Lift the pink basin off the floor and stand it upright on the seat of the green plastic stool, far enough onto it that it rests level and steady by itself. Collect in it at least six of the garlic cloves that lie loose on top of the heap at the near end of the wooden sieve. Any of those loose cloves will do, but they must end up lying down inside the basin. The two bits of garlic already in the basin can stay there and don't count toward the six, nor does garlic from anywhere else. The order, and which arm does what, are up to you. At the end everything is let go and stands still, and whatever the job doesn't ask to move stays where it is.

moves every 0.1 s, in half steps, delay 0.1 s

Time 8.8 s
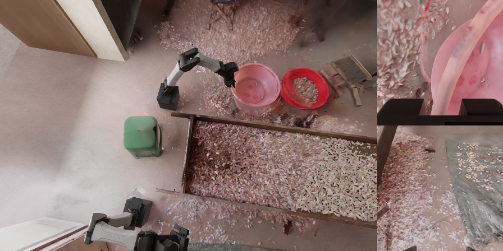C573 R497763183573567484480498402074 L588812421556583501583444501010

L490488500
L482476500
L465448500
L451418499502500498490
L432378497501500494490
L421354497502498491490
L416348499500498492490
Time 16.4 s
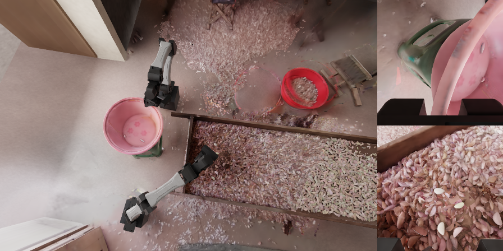C573 R527775287546572552575501434031 L431777369476586456459449424010

R502494500 L501508494
R502494500 L501510494
R502494502 L501512494
R502494500 L501510496
R502494500 L502514498
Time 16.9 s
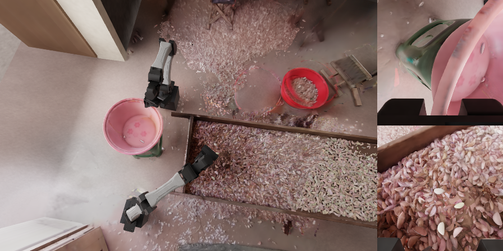C573 R527775287546572552575501434031 L431779368475585454460448425010

L502518500
L502516500
L502520502
L504524501
L505522503
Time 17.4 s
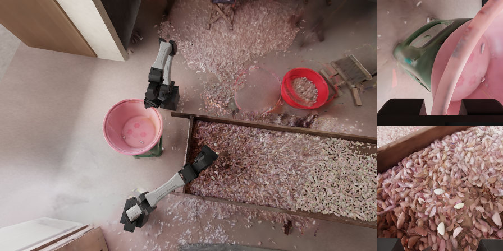C573 R527775287546572552575501434031 L431780368474584452460446426010

L500500500500500500490
hold
hold
hold
L500500500500500500540
L500500500500500500540
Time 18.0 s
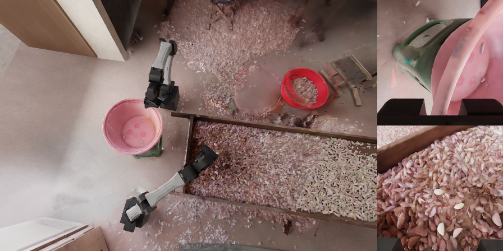C573 R527775287546572552575500434031 L430780368474583451460445427012

L500502502502500500540
L506510509507498496523
L507512513509498496500
L507512513509498496500
L507512513509498496500
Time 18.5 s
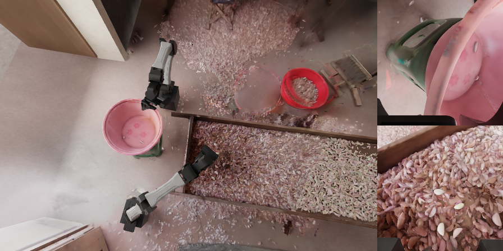C573 R527775287546572552575500434031 L430778367472581449461442429059

L507512511507498496500
L505508505
L504504501
L504502499
hold
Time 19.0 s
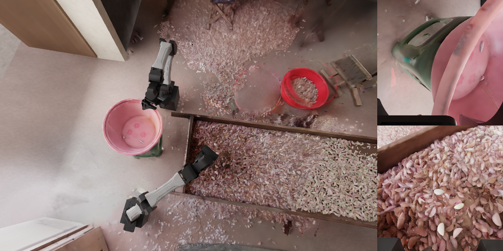C573 R527775287546572552575500434031 L430780368473583452460445427059

hold
hold
R512502516 L507478511
R523508530 L513460522
R529520537 L520436534
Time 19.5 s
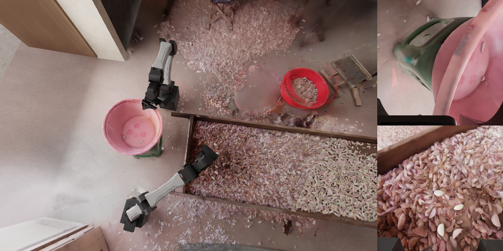C573 R528772288548570554575500434031 L430779369473584452460445426059

R522564534494500508500 L524430544
R507598523486500520500 L523444546
R499606513484500522500 L517460549506506499500
R495592503486502520500 L513472548508508500500
R489578496487502515500 L510476543508508500500
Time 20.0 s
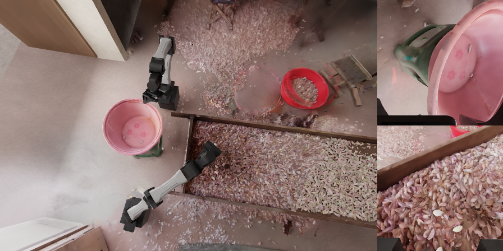C573 R534771294550566556576498435031 L435765373475582448462443427059

R489570498490502512500 L506478538504508501500
R492558500492502510500 L500484529504508501500
R494538501495500505500 L499488525502508502500
R499520504 L501490520502506502500
R497526505 L500488518500506502500
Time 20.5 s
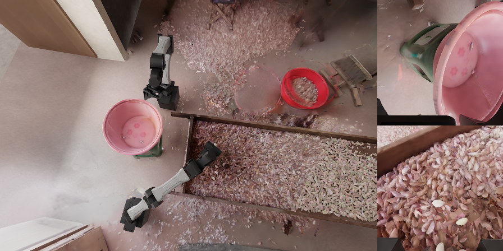C573 R533780293546571553575500434031 L437761378475583451461445426059

R497526503 L499490515500506502500
R496526501 L496492511498506502500
R497524503 L496496509498506502500
R494526501 L495498507498506502500
R494522501 L495498505498506502500
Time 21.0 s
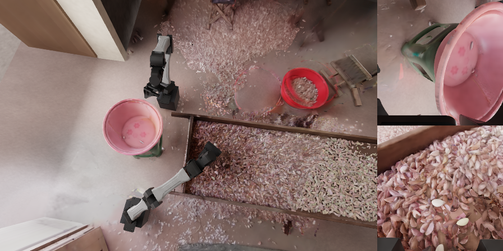C573 R533782293546571553575500434031 L437760379475583451461445426059

R496516501 L495498505
R497510503 L497498505
R494512501
R494512501
R494514501497502503495
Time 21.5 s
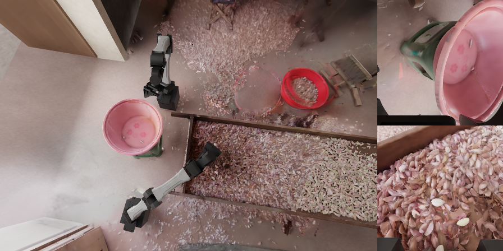C573 R533783293546570554576500434031 L437759380473583450460444428059

R494512499497502503495
R496512499498502502490
R495510497498500502490
R497510497498500502490
R498510498499500504494
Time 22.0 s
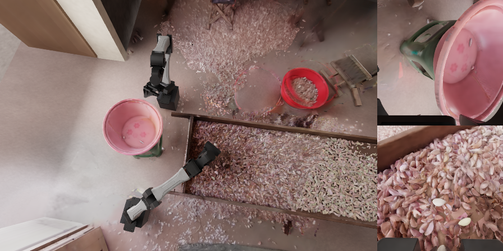C573 R533783293547570553575499434013 L437759380473583451460444428059

R498510498499500504493
R498510498498500502495
R499510496498500502495
R499510496498500502495
R500508498498500502505
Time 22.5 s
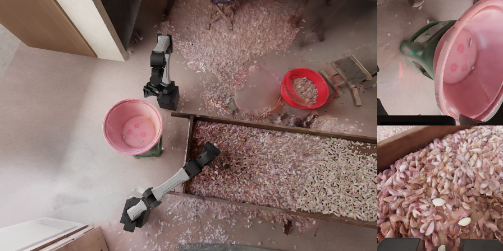C573 R533783293547570553575499434010 L437759380473583451460444428059

R500508498
R500508498
R500508498
R498508498
R498508498
R498508498
R498508498
R498508498
R498508498
R498508498
R498508498
R498506498
R498506498
R498506498
R498506498
R498506500
R498506498
R498506500
R498506498
R515474511506500492500
R530444524513500485500
R523430519513500485500
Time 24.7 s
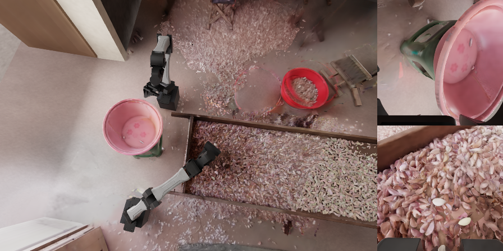C573 R533783294547571553575499434010 L437759380473583451460444428059

R515420513513500485500
R503424503510500488500
R498426498510500488500
R500424502511500485500
R505424505513500485500
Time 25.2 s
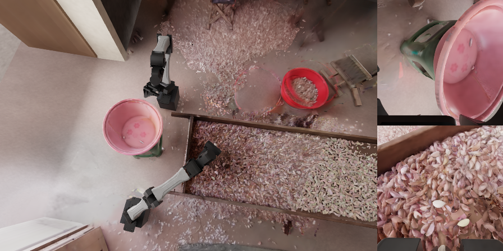C573 R533782294547571553575500434010 L437759380473583451460444428059

R508420506513500483500
R510420508514500482500
R510420510514500482500
R510418510514500482500
R510424510514500482500
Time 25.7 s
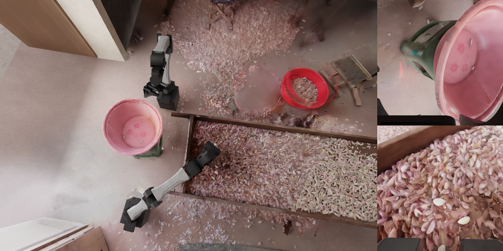C573 R532781293547571553575500434010 L437760380473583451460444428059

R510436510513500485500
R510458510508500488500
R508486508505500495500
R505510505
R502524500
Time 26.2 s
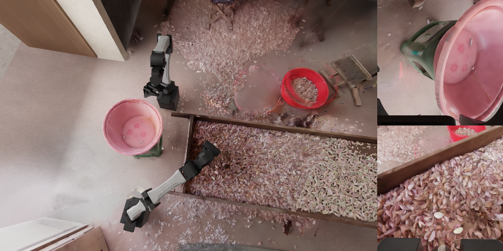C573 R534769294553562558575498434010 L437760380473583451460444428059

R498526498495500505500
R498526498495500505500
R500526498495500505500
R500526498495500505500
R500524498495500505500
R500524498495500505500
R500522498
R500512498
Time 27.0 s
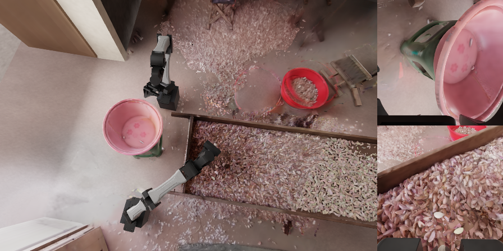C573 R534770295552563557575498434010 L437760380473583451460444428059

hold
R500490500
R502486500
R502486500
R502486500
R494478491 L509494494498500502495
R485468481503500495500 L520488489497500503495
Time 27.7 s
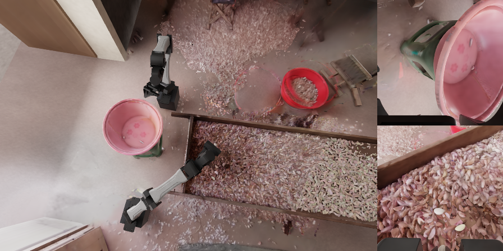C573 R533773294551566556575499434010 L437760380473583451460444428058

R461450464505500493500 L543476480492502502490
R440424450506498490500 L552464476487510499490
R410392457509494486500 L572456463481516488490
R393370469510490481500 L581454459477522479495
R369386499507486486500 L592464453476524468490
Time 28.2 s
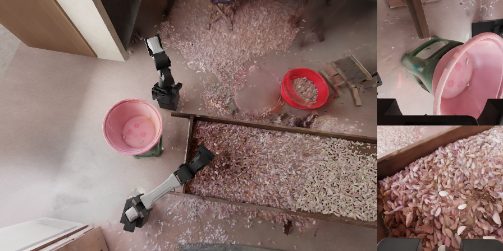C573 R522768286549568555575499434010 L451756374481582446466443425038

R352416525502482491500 L599470447475524463495
R343456550496482499500 L604478442478520456506
R342492554489486507500 L614480431479516451500
R348504553488490511500 L621482426480512447500
R353502548486494511500 L632486423483506444500
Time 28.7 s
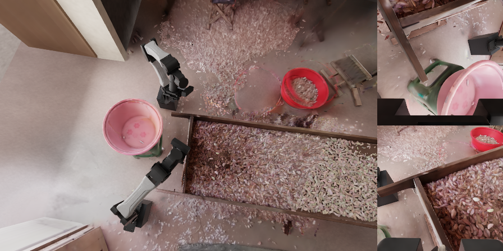C573 R493751296544562564584496446010 L471754364493581441451446431031

R356494543488496511500 L640488421490502445500
R358480542490496508500 L644486420492500444500
R361476548490496508500 L646484420494500446500
R364488551486498511500 L646486422496498448500
R366522553480498513500 L647486424502498452500
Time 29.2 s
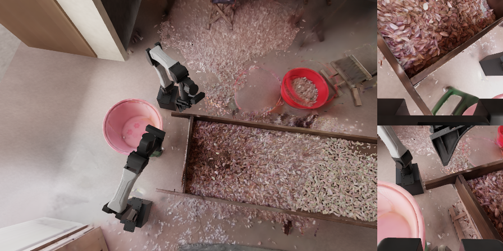C573 R462745310534566567590497456010 L494756352514580441438460432031

R365548549472498514500 L647486424504498454500
R372578541471496515500 L642490421507498457500
R379594537470496513500 L638496422508498461500
R397620525470496511500 L627508416511500465500
R414632528473496508500 L619518412513500468500
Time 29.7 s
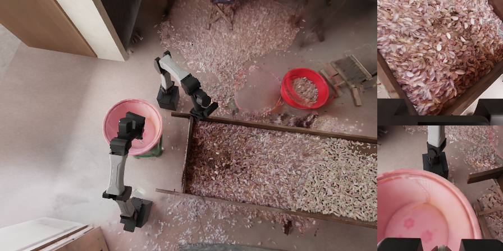C573 R433754324523576561594500465010 L518759338531579447433479429031

R432648528475494508500 L604534407516500470500
R446656535481494506500 L593546401517500474500
R455646539487494507500 L562552404514502480500
R460630540491494506500 L545550410512504489500
R466596539499496506500 L530540432509502494500
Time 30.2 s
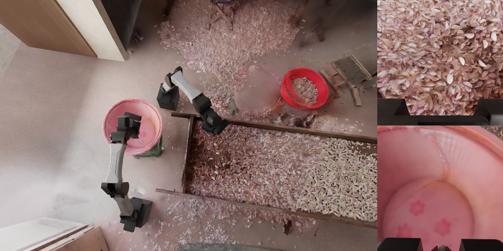C573 R421782326517587546596497471010 L536769321540581457431496427031

R469572534503496505500 L521528446505502497500
R474550522 L507520468
R480536519 L499514476504502499500
R487528513 L494508483
R488522509 L495506485
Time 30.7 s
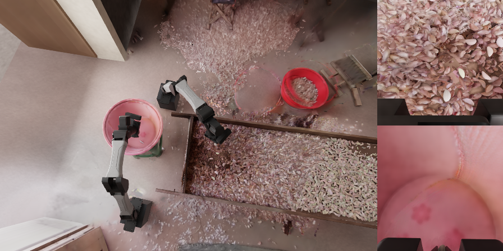C573 R418792330515588546596497473010 L540775314541582460431499427031

R491522504 L495506487
R490524500 L497506486
R489524498 L497506486
R489524498 L497506486
R491518498 L495506487
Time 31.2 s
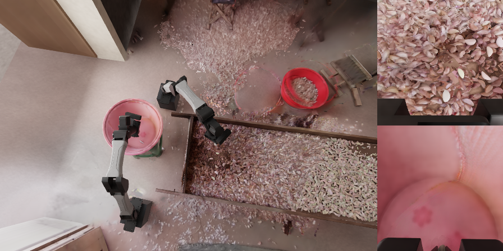C573 R417793331515587547596498472010 L540775314541582460431500427031

R492512502 L496504491
R496506501 L499500496
hold
hold
hold
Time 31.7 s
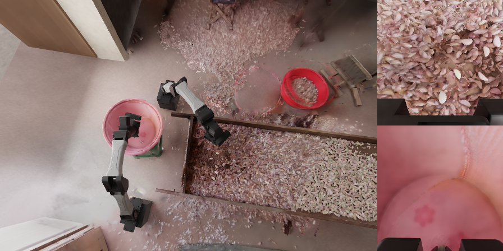C573 R416795331514587546596499473010 L539775312541582460430500428031

hold
hold
R500500500498500498521 L510506490
R502500500498500498521 L519510477
R500498500498500498514 L525516468
R500494500 L524522472
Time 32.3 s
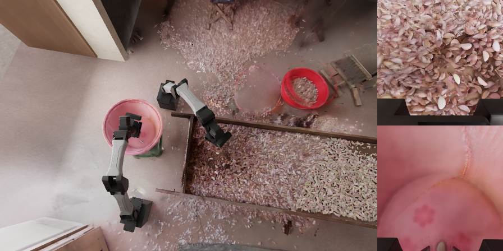C573 R416796331514588546596499473032 L541775309542581459430500428031

R500488500 L511518487
R500488500 L504520499
R500492500 L497520507
R500494498 L499516506
R500496500 L501508504
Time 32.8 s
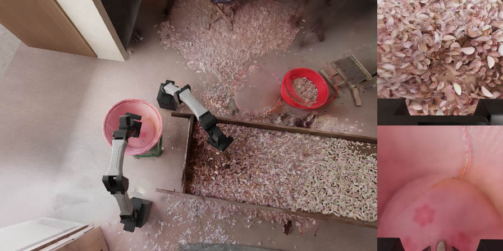C573 R416795331514588545596499473031 L543782307540583462430500428031

L505488497493500495500
L505490495493500495500
L503490495493500495500
L503496495493500495500
L503500497495500495500
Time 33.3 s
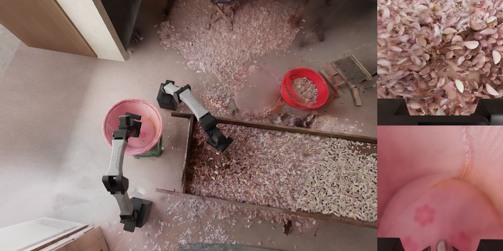C573 R416795331514588545596499473031 L543784307539584462430500428031

L503502497
L503504497
L504504499
L504504499
L504504499
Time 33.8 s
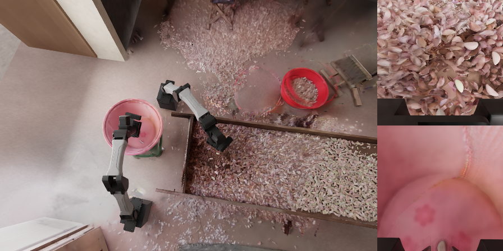C573 R416795331514588545596499473031 L543784307541583461430500428031

L502504500
L504504499498500498495
L502504500498500500495
L502504500500500500490
L498506500500500502490
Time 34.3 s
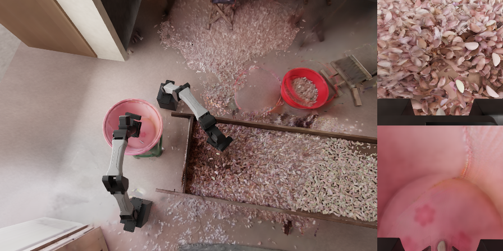C573 R416795331514588545596499473031 L544784307542582460431500428025

L498504500500500502490
L497506503500500502493
L496504501500500502493
L496504501500502502494
L497504503500502502495
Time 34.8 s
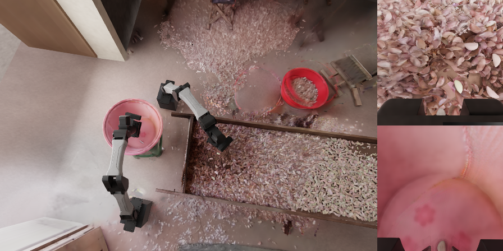C573 R416795331514588545596499473031 L544784306542581460431500428012

L497504503500500502495
L496504501500500502505
L496502501
L497502503
L498502502
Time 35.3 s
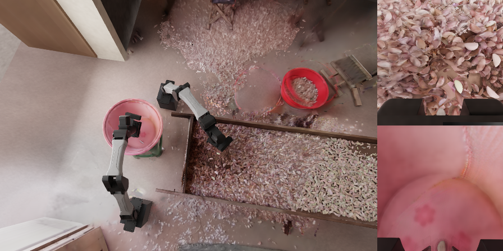C573 R416795331514588545596499473031 L544784306542581460431500428012

hold
L497502503
L496502501
L497502503
hold
L498502502
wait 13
L511476485492500494500
L522450472485500489500
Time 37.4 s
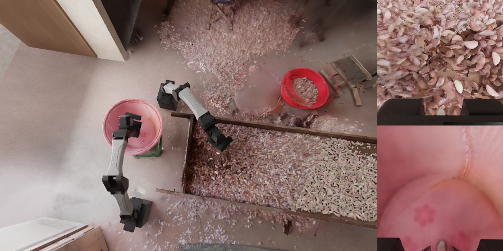C573 R416795331514588545596499473031 L543784307541582460430500428012

L519436477485500487500
L513428487485500487500
L504434499487500489500
L501436504490498490500
L506436499487498489500
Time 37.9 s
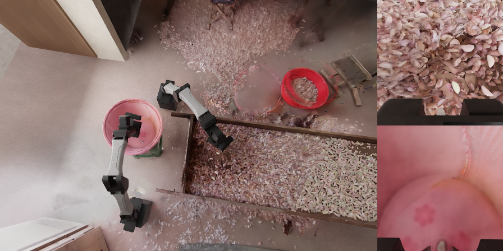C573 R416795331514588545596499473031 L543781306540582460430499429012

L509434494485498487500
L514432489482498484500
L515430486482500484500
L515430484482500484500
L517430486480498482500
